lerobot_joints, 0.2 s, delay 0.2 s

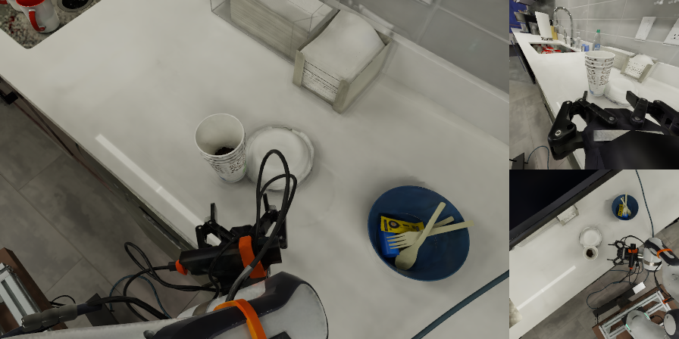R joints -76 17 43 -142 80 116 21, 498 -55 86, 58 76 -30, 81 -57 13, 88. Camera 340 -264 731, 31 33 -89, 72 -69 0
{"j1.pos": -75.8, "j2.pos": 16.7, "j3.pos": 42.6, "j4.pos": -141.9, "j5.pos": 79.9, "j6.pos": 116.1, "j7.pos": 21.4, "grip.pos": 100}

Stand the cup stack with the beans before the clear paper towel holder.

{"j1.pos": -77.0, "j2.pos": 12.3, "j3.pos": 44.2, "j4.pos": -146.2, "j5.pos": 85.7, "j6.pos": 112.7, "j7.pos": 21.2, "grip.pos": 100}
